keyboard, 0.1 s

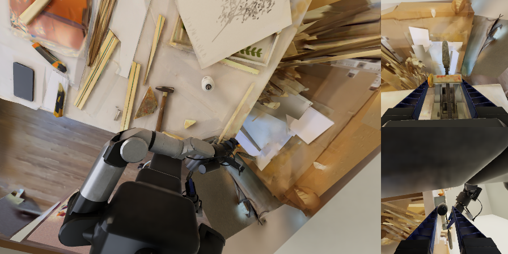R 1 724 -631, -13 -3 99, 12 -99 -1, 36. L 229 734 -462, 70 63 -33, -43 0 -90, 78. Camera 769, 1 91 -41, 100 -1 0

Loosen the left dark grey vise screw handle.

R> a1 w1 i3 e1 j9 L> x28
